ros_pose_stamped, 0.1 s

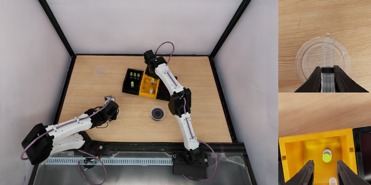R 496 -52 116, 39 -4 -92, -22 -98 -5, 30. L 223 188 67, 59 -5 -80, -3 -100 4, 15. Camera -133 -22 968, 49 5 -87, 11 -99 0
right_pose: {position: {x: 0.4958, y: -0.0525, z: 0.1162}, orientation: {x: -0.973, y: 0.111, z: -0.203, w: 0.001}}
right_gripper: {position: 0.0298}
left_pose: {position: {x: 0.2234, y: 0.1876, z: 0.0671}, orientation: {x: 0.950, y: -0.007, z: 0.312, w: 0.022}}
left_gripper: {position: 0.0150}

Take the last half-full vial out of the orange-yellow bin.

right_pose: {position: {x: 0.4957, y: -0.0520, z: 0.1160}, orientation: {x: -0.974, y: 0.109, z: -0.201, w: 0.002}}
right_gripper: {position: 0.0293}
left_pose: {position: {x: 0.2265, y: 0.1946, z: 0.0636}, orientation: {x: 0.948, y: 0.000, z: 0.319, w: 0.000}}
left_gripper: {position: 0.0000}
